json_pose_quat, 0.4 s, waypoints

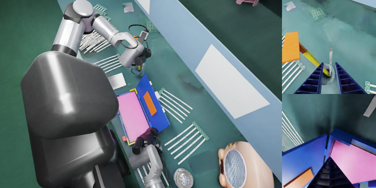R 269 -63 64, 42 39 -82, -88 -5 -47, 0. L 454 359 266, 55 51 -66, 64 -77 -6, 30. Camera 142 -192 969, 19 37 -91, 89 -46 0
{"right": {"position": [0.269, -0.063, 0.064], "rotation": [0.297, -0.725, 0.621, -0.034], "gripper": 0.000}, "left": {"position": [0.454, 0.359, 0.266], "rotation": [0.166, -0.862, -0.298, -0.375], "gripper": 0.030}}

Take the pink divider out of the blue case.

{"right": {"position": [0.270, -0.063, 0.064]}, "left": {"position": [0.420, 0.330, 0.281], "rotation": [0.154, -0.860, -0.338, -0.350]}}
